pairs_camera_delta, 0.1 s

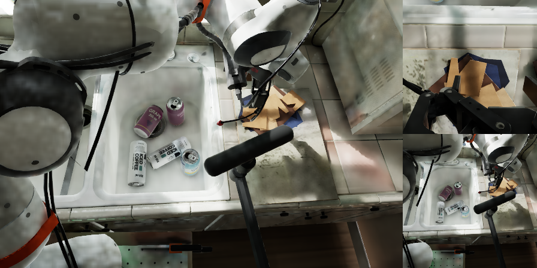R 142 -117 778, -9 39 92, -6 -92 39, 85. Camera 740, 11 -42 -90

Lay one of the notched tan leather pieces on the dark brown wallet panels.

position x=+22 y=+34 z=+4 rotation rx=-2.4 ry=+3.6 rz=+7.0 grip=+1
